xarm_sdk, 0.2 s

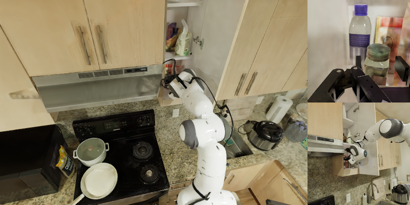R 838 -67 762, 98 10 -14, 10 -99 -1, 56. Camera -218 289 1463, 74 -16 -65, -21 -98 0
arm.set_servo_cartesian([838.2, -66.6, 762.3, -177.3, -81.7, 3.2])
arm.set_gripper_position(543)

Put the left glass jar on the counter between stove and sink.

arm.set_servo_cartesian([864.4, -68.7, 760.2, -178.2, -81.5, 4.0])
arm.set_gripper_position(534)
